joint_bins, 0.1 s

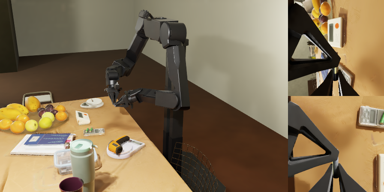R joints -19 25 50 -101 -28 40 67, 401 -23 125, 8 43 -90, 100 0 9, 8. L joints 4 -25 -70 103 -53 -1 -48, 393 4 120, 85 -34 -41, -43 0 -90, 8. Torso joints 17. Base. Camera 833 1705 817, -32 -88 -34, -94 34 0

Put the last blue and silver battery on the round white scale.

129 128 129 128 129 128 128 6 128 128 127 127 128 129 128 70 128 128 128 128
